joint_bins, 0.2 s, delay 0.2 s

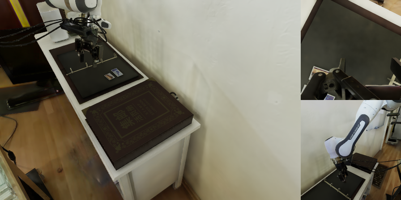R joints 1 49 16 -101 -13 128 10, 520 162 77, -35 -5 -94, -24 97 4, 76. Camera 182 -589 570, 50 52 -69, 70 -72 -3

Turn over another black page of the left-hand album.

118 129 127 125 130 125 113 218
